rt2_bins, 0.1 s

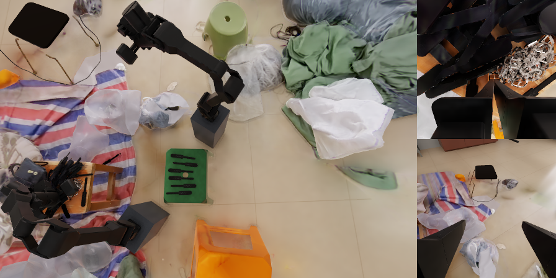R 351 -306 292, 80 1 -60, 2 -100 2, 86. L 306 361 18, -3 0 -100, -28 -96 0, 0. Camera -184 -12 990, 12 -19 -97, -84 -55 0

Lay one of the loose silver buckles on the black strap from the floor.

0 128 128 128 128 128 128 0 128 128 127 128 128 128 255
